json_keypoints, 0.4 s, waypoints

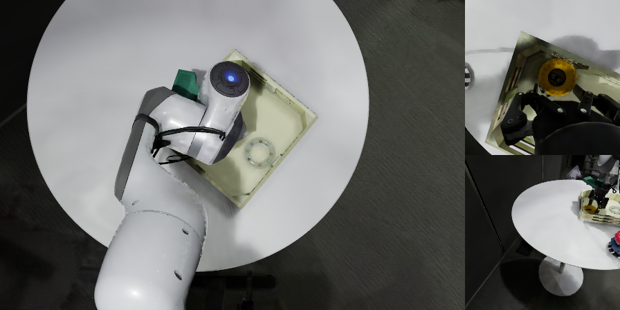R 678 -7 16, -6 18 -98, 96 -26 -11, 88. Camera 496 -78 963, 12 0 -99, 4 -100 0
{"arm": {"points": [684.7, -28.1, 134.4, 625.6, 7.4, 22.2, 729.4, -20.8, 10.8]}}

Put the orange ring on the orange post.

{"arm": {"points": [686.1, -25.4, 133.3, 627.9, 10.0, 20.7, 732.0, -17.5, 10.2]}}
